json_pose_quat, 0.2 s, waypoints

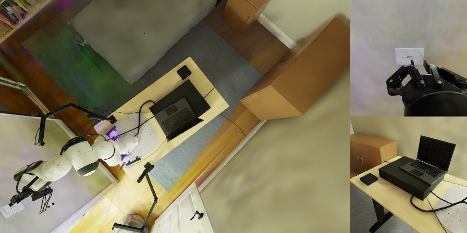R -68 -632 387, 12 -99 -1, -1 -1 100, 35. Camera 194 489 1452, -8 6 -99, 60 80 0
{"arm": {"position": [-0.068, -0.632, 0.387], "rotation": [0.703, 0.709, 0.042, 0.047], "gripper": 0.035}}

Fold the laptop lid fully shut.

{"arm": {"position": [-0.067, -0.609, 0.386], "rotation": [0.706, 0.705, 0.053, 0.054]}}
